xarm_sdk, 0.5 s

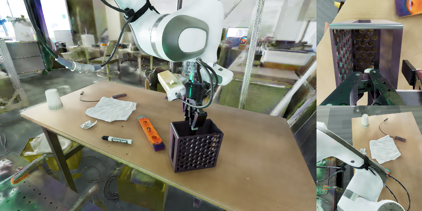R 484 -259 110, 0 0 -100, 77 64 0, 41. Camera 65 -371 401, 78 43 -45, 50 -87 2
arm.set_servo_cartesian([484.2, -258.6, 109.5, -179.8, -0.1, 129.8])
arm.set_gripper_position(398)

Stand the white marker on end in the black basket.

arm.set_servo_cartesian([486.1, -260.6, 114.7, -179.8, -0.1, 130.2])
arm.set_gripper_position(386)
